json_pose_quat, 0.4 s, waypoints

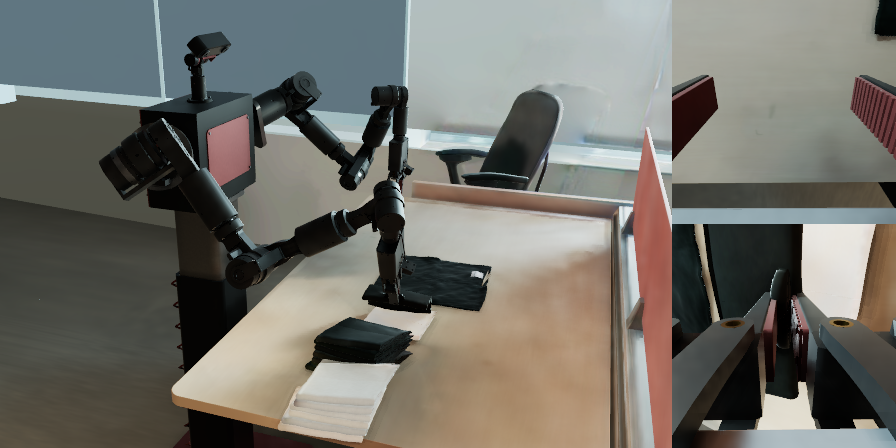R 532 -134 94, -5 44 -90, 0 -90 -44, 9. L 365 463 131, -3 -2 -100, 2 -100 2, 86. Camera 936 -1677 868, -32 88 -34, 94 34 0
{"right": {"position": [0.532, -0.134, 0.094], "rotation": [0.227, -0.974, -0.006, 0.023], "gripper": 0.009}, "left": {"position": [0.365, 0.463, 0.131], "rotation": [0.009, 1.000, 0.008, -0.016], "gripper": 0.086}}

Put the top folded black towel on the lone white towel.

{"right": {"position": [0.531, -0.153, 0.079], "rotation": [0.217, -0.976, -0.005, 0.027], "gripper": 0.000}}
